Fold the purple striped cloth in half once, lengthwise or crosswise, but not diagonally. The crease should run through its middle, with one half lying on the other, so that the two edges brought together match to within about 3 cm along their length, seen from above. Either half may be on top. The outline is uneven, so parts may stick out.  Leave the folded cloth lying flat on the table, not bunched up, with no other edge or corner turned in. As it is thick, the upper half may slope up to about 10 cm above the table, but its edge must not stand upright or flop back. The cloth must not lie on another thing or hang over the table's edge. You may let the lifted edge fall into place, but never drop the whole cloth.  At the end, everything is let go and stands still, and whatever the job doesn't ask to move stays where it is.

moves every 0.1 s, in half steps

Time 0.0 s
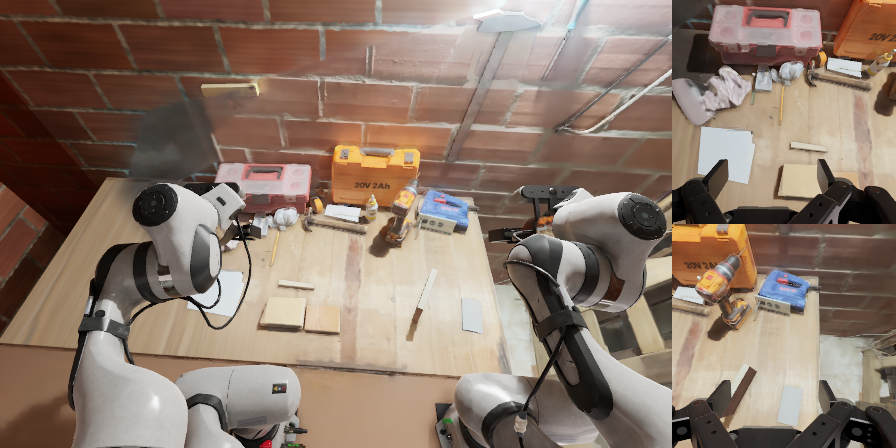C552 R604667370499586551600502499089e585628218 L436670373503588547600496499090e449627223

L487508506500498498460
L472514512501496494460
L431536533500488488460
L394556553500484482470
L366574565499480480487
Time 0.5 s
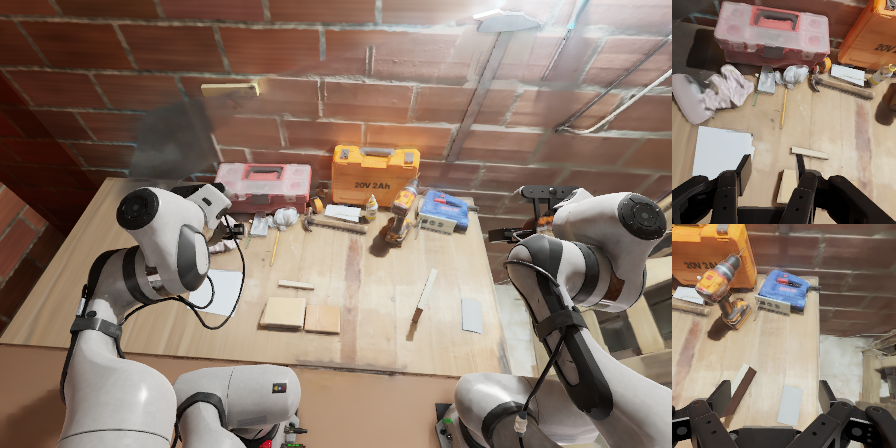C552 R604667370499586551600502499089e585628218 L428674376508587549599488505046e447623227

L353584572497478479493
L353586574495478479500
L355580576495478479500
L358576580497478477500
L362574585497480477500
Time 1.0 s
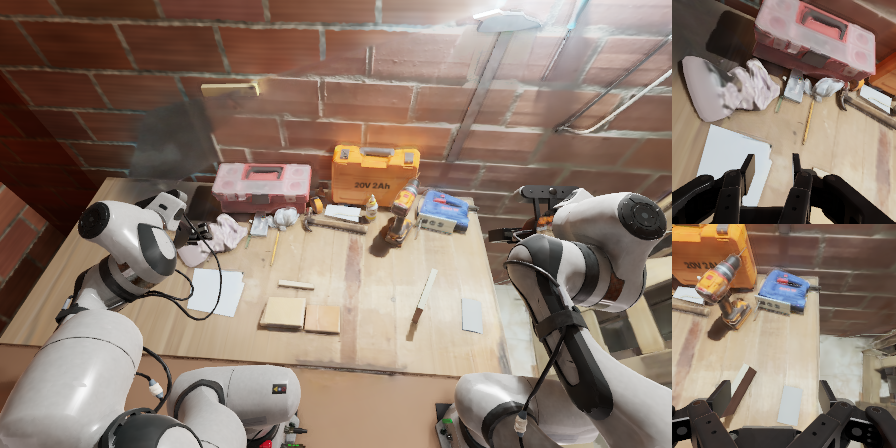C552 R604667370499586551600502499089e585628218 L402691386514585550594472520042e439610247

L364578585497480477500
L362580585497480479500
L360582585496480481500
L358584584496480481500
L379588563492482485500
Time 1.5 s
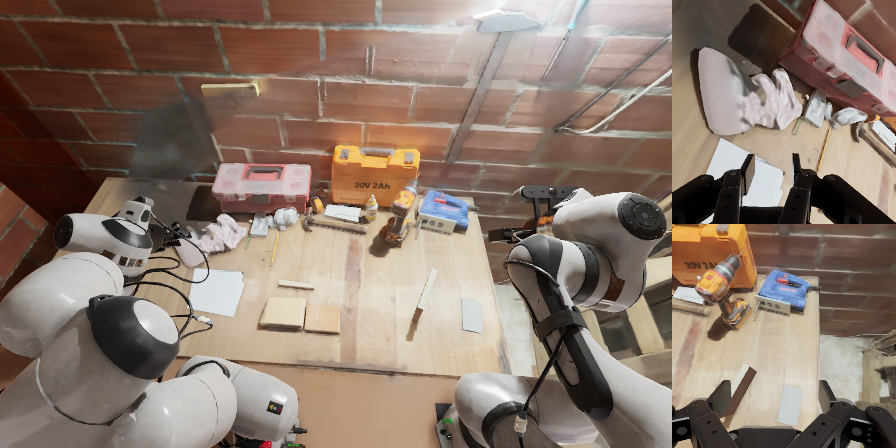C552 R604667370499586551600502499089e585628218 L380708398525580554582453533042e429603277

L391558562495488495500
L386550566494488501500
L408534559493492507500e592550740
L402566556488490498500
L392592552491488489500
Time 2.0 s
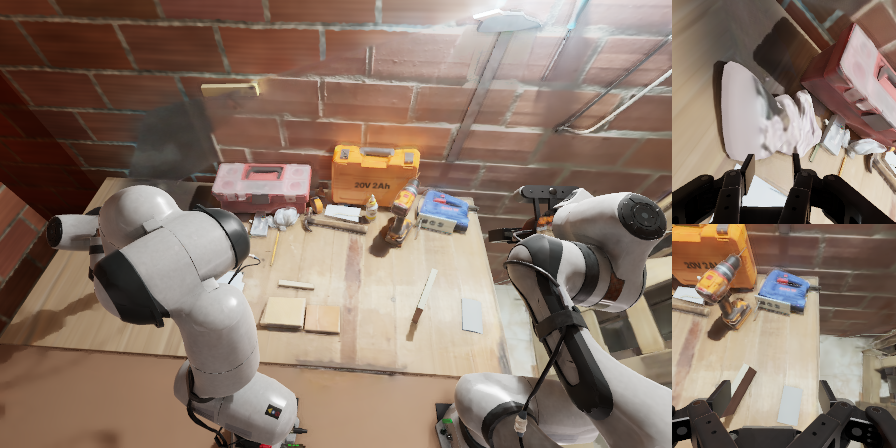C552 R604667370499586551600502499089e585628218 L364717408524580556575449541042e440608318

L386596552496486483500
L383596547498486482500
L408574542500490486500
L435550538502494488500
L464520532501498492500
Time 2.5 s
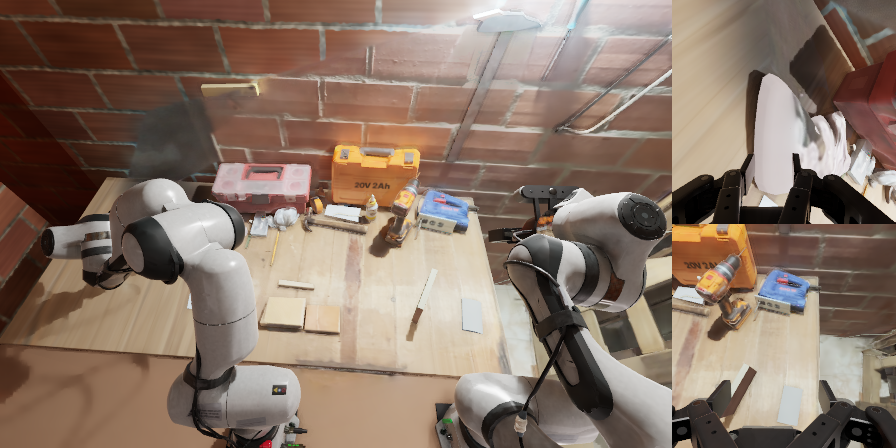C552 R604667370499586551600502499089e585628218 L347733413526579555567444548042e431624340

L482498526
L491486521
L496484518504498497500
L496486514504498497500
L495490509
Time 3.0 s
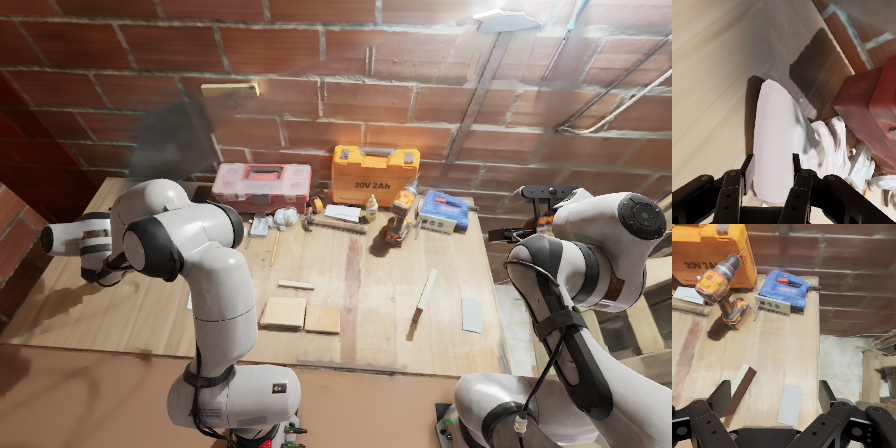C552 R604667370499586551600502499089e585628218 L346733416527578556567443548042e429627342

L495494505
L496498501
hold
L500504500
L502504502
L500504502
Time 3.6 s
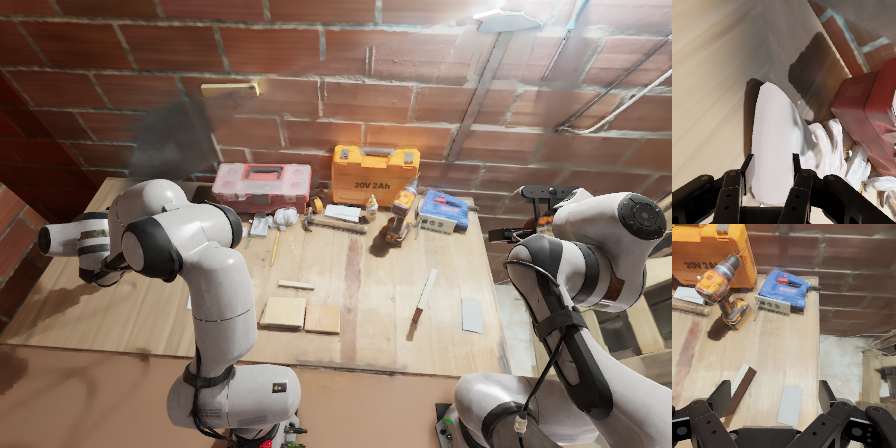C552 R604667370499586551600502499089e585628218 L346732416527578557566442548042e429627342

hold
hold
hold
hold
hold
L495508507503498494484
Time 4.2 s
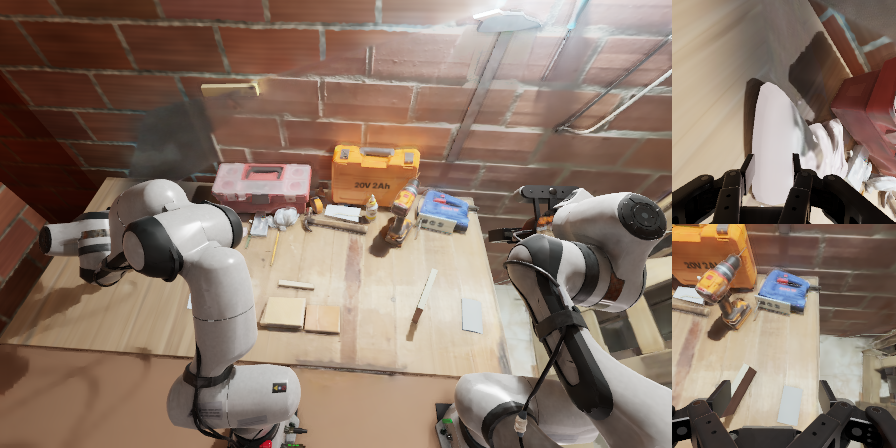C552 R604667370499586551600502499089e585628218 L346733416527578557566442548042e428628342

L490518517507498491484
L480538532512498483484
L470558541515500478500
L466574542518500474500
L465586540519502474500
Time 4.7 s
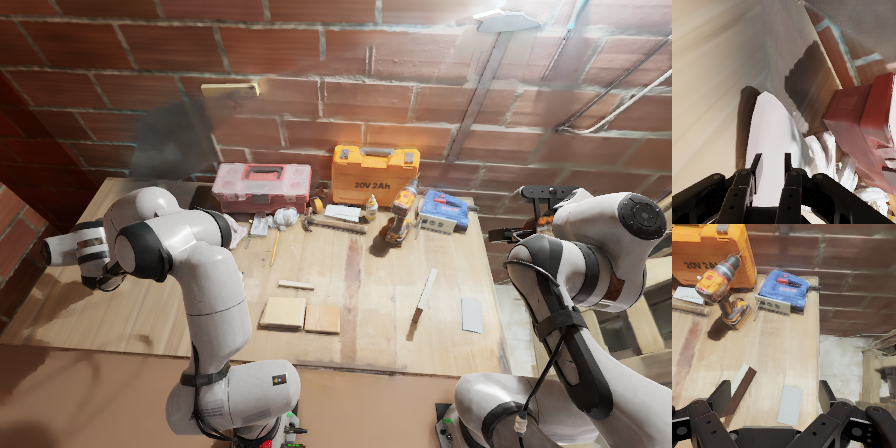C552 R604667370499586551600502499089e585628218 L343740422535568565556429544026e419636345

L474582529517502476500
L483572520516504482500
L492558515511504489500
L498546514508506497500
L504530513506506503500
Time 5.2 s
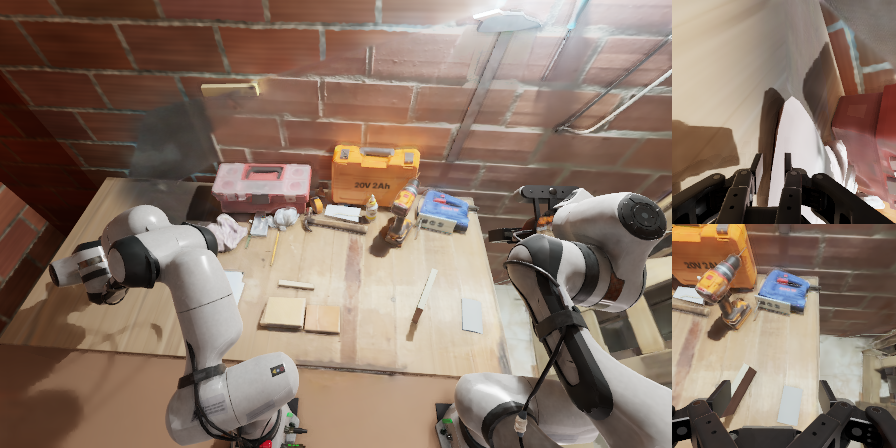C552 R604667370499586551600502499089e585628218 L340754425542558569546420539026e408650347

L508518513505506505500e492508499
L509510511503504504500e496500497
L507508511503502504500
L505508509503502506500
L507510509503502508500
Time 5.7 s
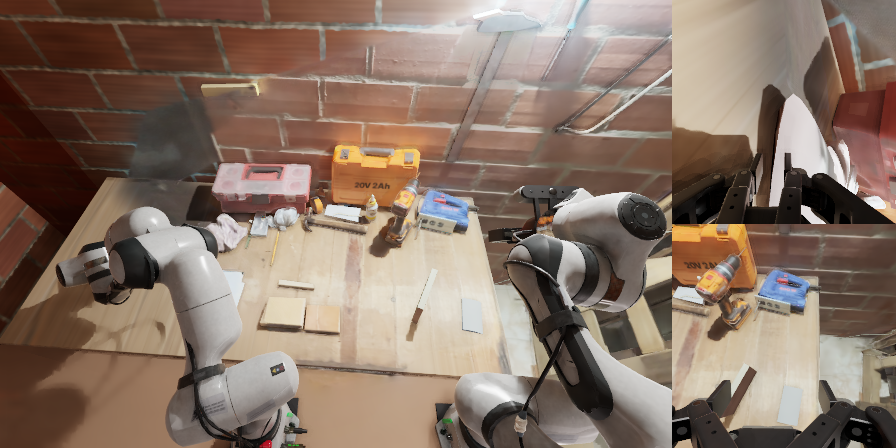C552 R604667370499586551600502499089e585628218 L343756427544557569545419538026e407651348

L511510511501502508500
L514510514501502508500
L517510512501502508500
L519512513501502508500
L515514508499500508494
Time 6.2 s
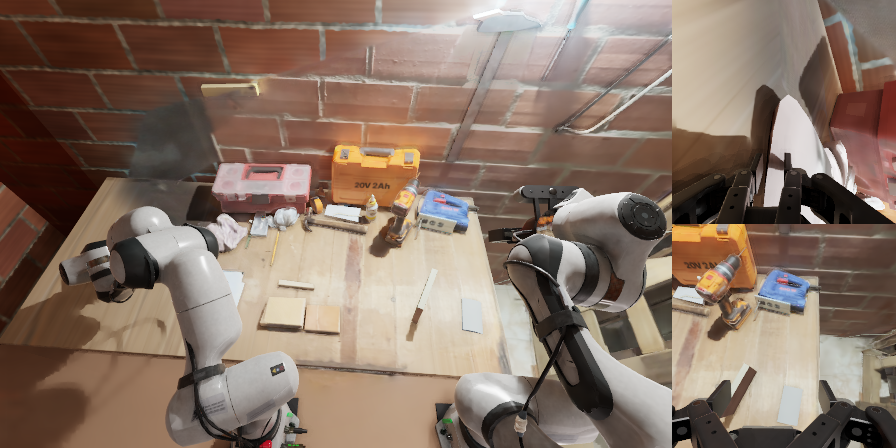C552 R604667370499586551600502499089e585628218 L344756429545556570545418536026e407652348

L513516506499500508494
L512518502499500508488
L510518499499500508493
L508516497499502508480
L508514497499502508486
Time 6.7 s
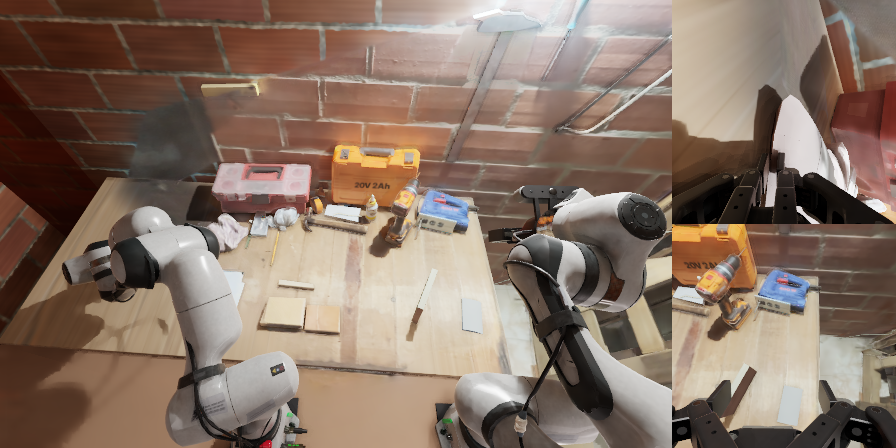C552 R604667370499586551600502499089e585628218 L345757430544556570545419537011e408652348

L508512497499502508487
L506512497499502508491
L506510497499502508491
L506510497499500508491
L506508497
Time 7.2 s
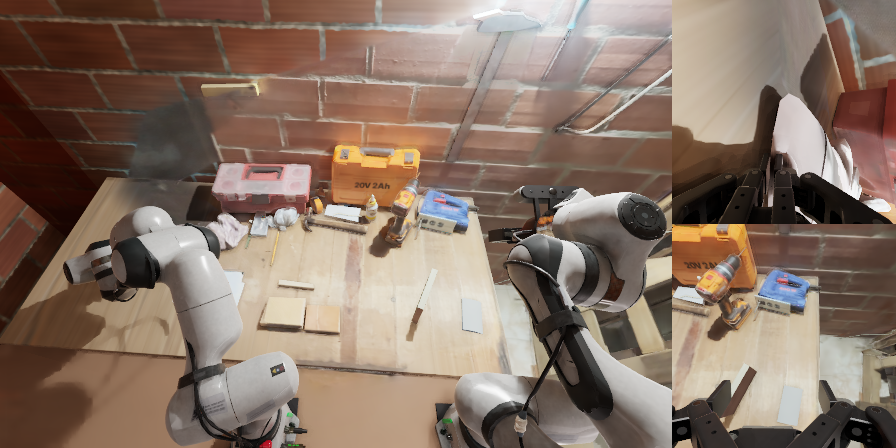C552 R604667370499586551600502499089e585628218 L345758430544557570547419536009e408652348

L507506495
L507506493
L507506493
L507506493
L507506493
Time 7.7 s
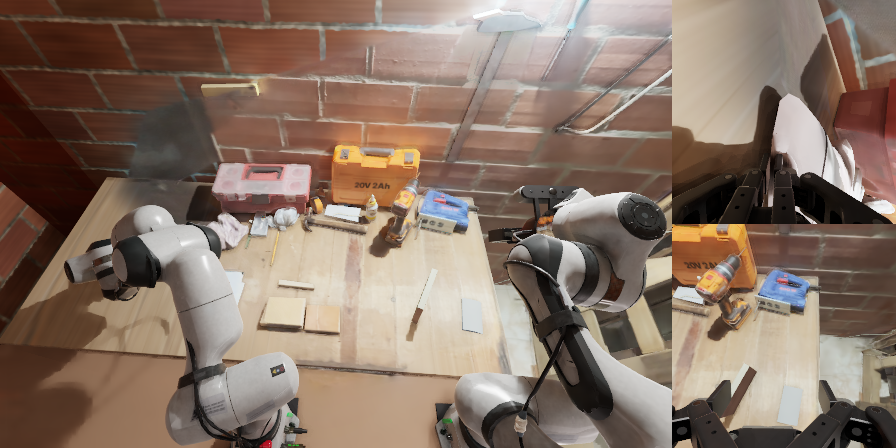C552 R604667370499586551600502499089e585628218 L345758431543557570548420536009e409651349

L507506493
L507506493
L507506493
L507506493
L507506493
L507506493
L507506493
L507506493
L507506493
L507506493
L507506493
L493498493495502509491
L481488493491504519491
L463474493486508532491
L449460491480512542491
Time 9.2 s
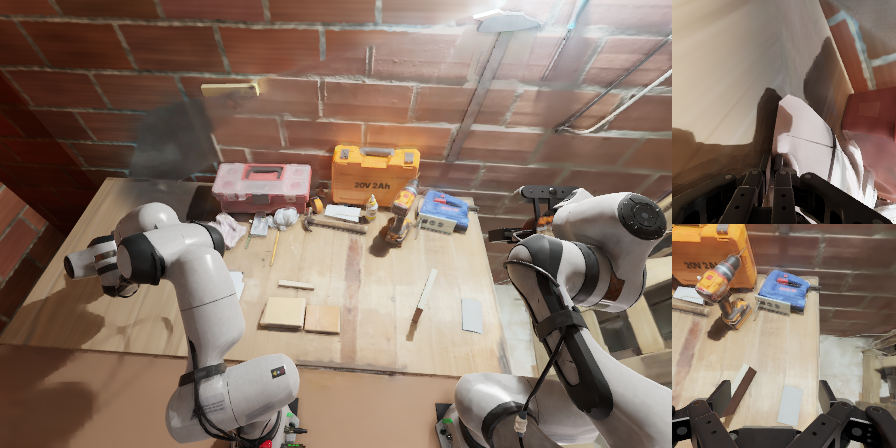C552 R604667370499586551600502499089e585628218 L342758431537564567557427538009e412650350

L442448492480516546491
L440436496480516546491
L439434500482518546491
L437436502484518546491
L439440504484518548491
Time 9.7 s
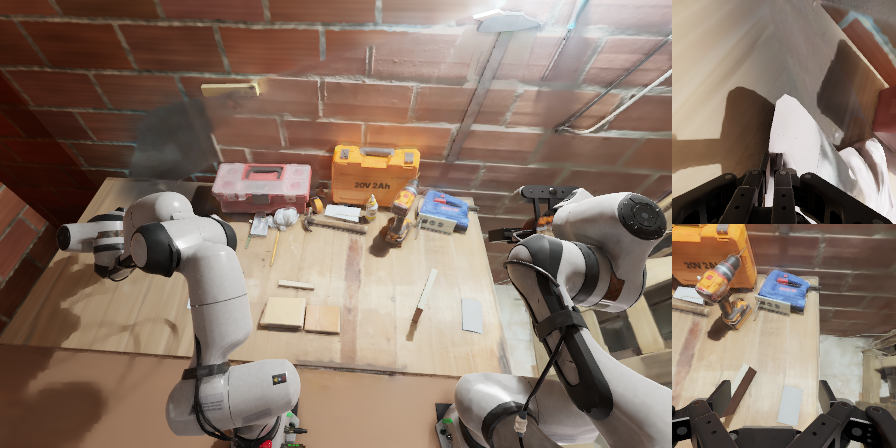C552 R604667370499586551600502499089e585628218 L331751431519580556579454539009e419647352

L441442506484518548491
L440440508486518549491e520484501
L440440512486520549491e516488500
L452434512488518547491
L464428511488516547491
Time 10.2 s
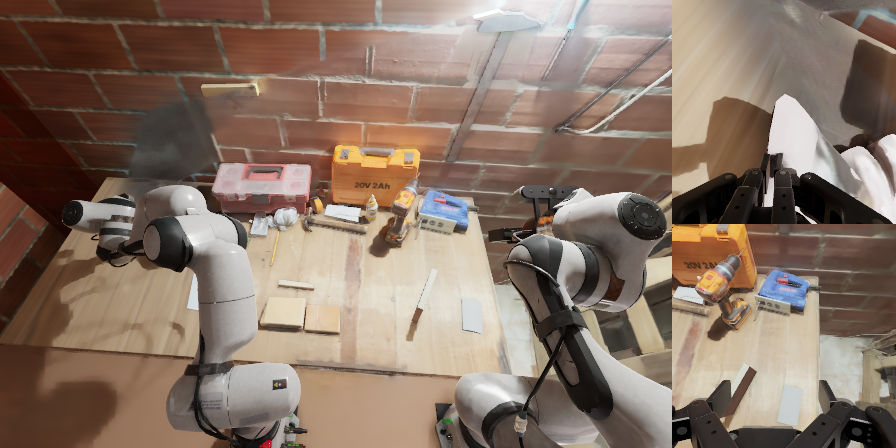C552 R604667370499586551600502499089e585628218 L320743434495587548593486534009e426646354

L493416509490512547491
L520408505490508547491
L549412498490506547491
L568416493488504545491
L578426490488502543491
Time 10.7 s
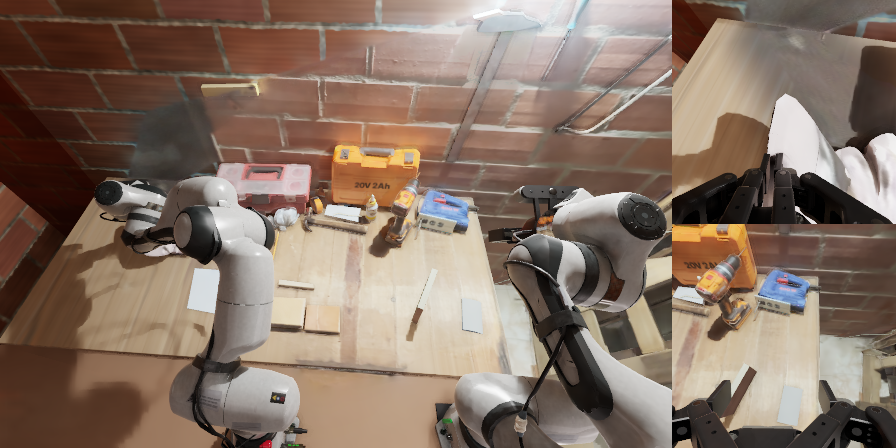C552 R604667370499586551600502499089e585628218 L323730438466583544593522530009e443642355

L580436488488502543491
L580448490490502543491e604466475
L582456493490502543491e600480477
L581472495490502543491
L583480499490500543491
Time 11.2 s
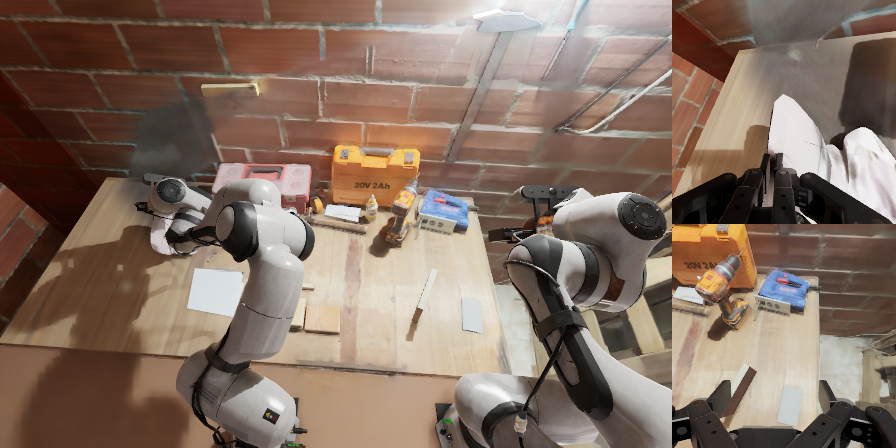C552 R604667370499586551600502499089e585628218 L340723439442571540581552527009e465642354

L574496502492498545491
L566508507492496547491
L553524509491496551491
L545534512491496555491
L535542513492496558491
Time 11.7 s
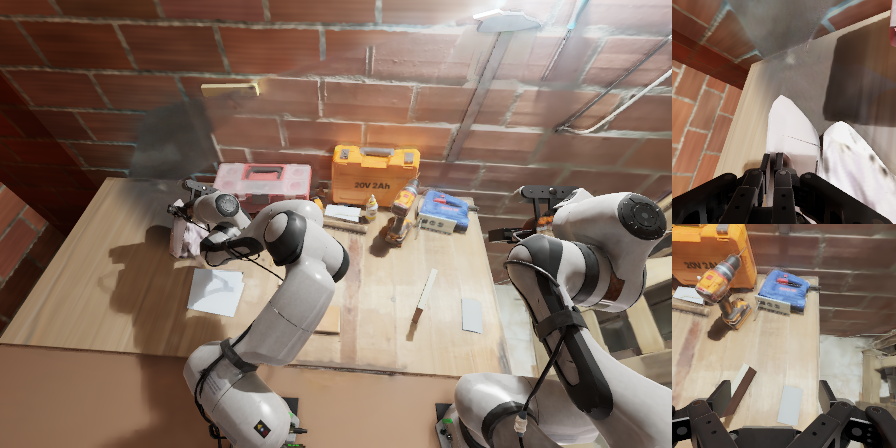C552 R604667370499586551600502499089e585628218 L356727439425554537564573523009e485657352

L528544516492496559491e608768476
L530538516496496548491
L536532515498496532491
L531528510498496516491e537600466
L523520507499496506491e521544479
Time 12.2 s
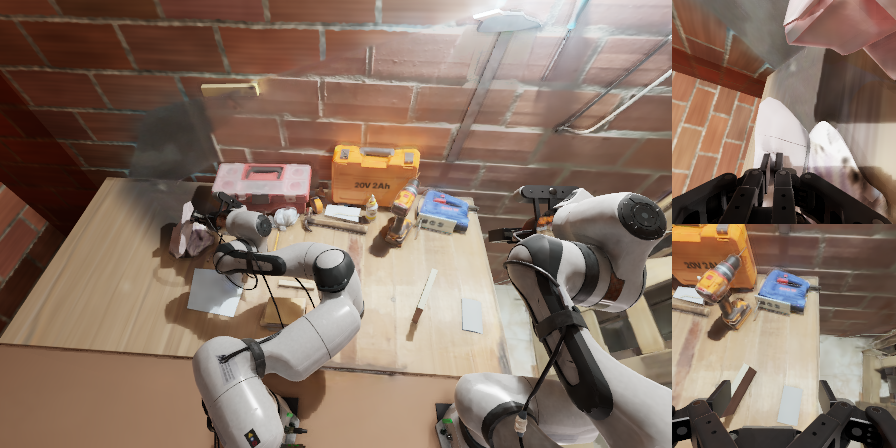C552 R604667370499586551600502499089e585628218 L364734441414535538545587521009e500690347

L506514499498494498491
L495506493499492494491
L489506491499492494491
L491508491499492494491
L491510491499492494491
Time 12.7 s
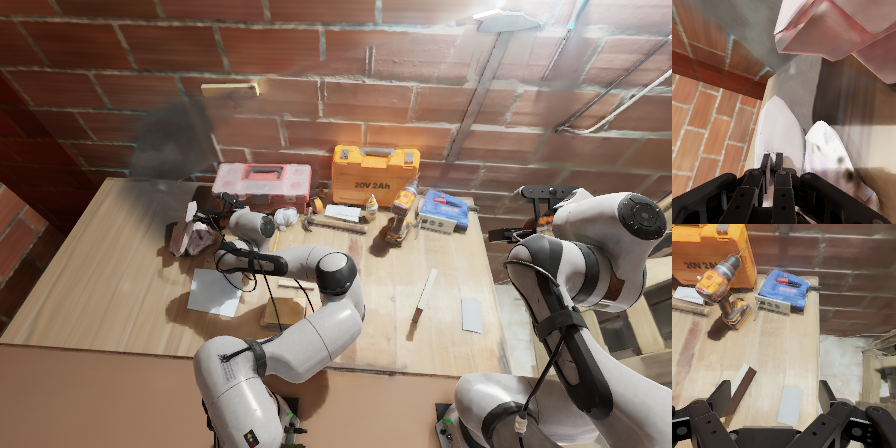C552 R604667370499586551600502499089e585628218 L366735442414534538543588521009e502692346

L491510491499492494491
L493508493499492494491
L495508495499494496491
L496506497
Le497490504
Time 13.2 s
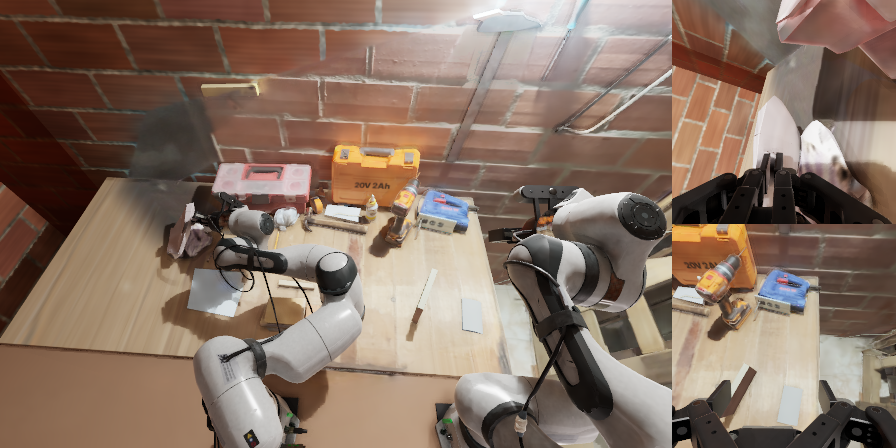C552 R604667370499586551600502499089e585628218 L365736441413536535544587522009e501692346

hold
L502500500500500498527
L502500500500502498527
L510492497500502498536
L519486496500502498525
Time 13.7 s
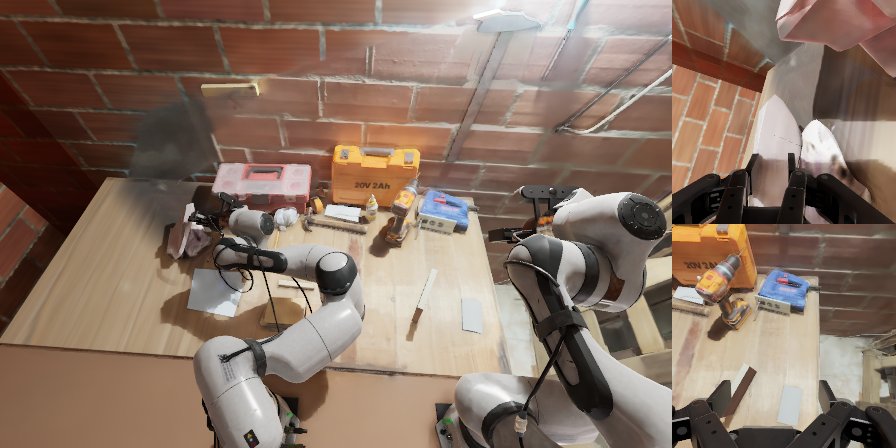C552 R604667370499586551600502499089e585628218 L365736441413536534544587522033e502691346

L531464492500502498511e524446487
L544440488e536432474
L546412486
L542394485
L532402486
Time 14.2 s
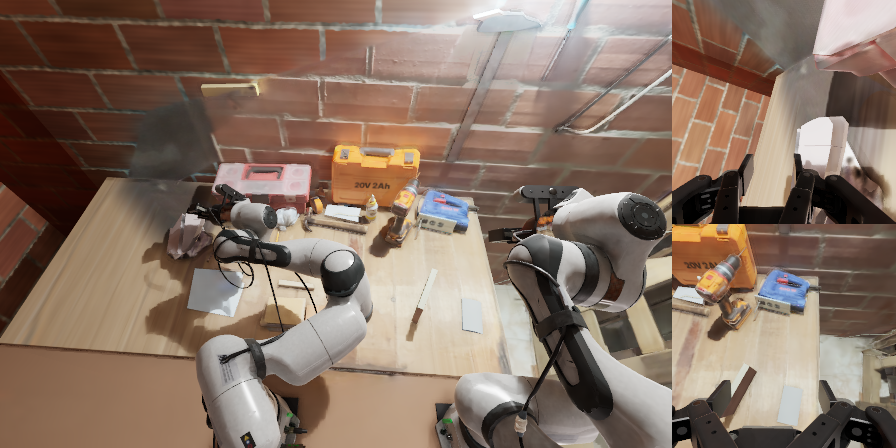C552 R604667370499586551600502499089e585628218 L369723440413534535543587524045e506683343

L522418489
L515452494494502497500
L512476500494504497500e503456494
L512492504494504499500e501470496
L513496506496504499500
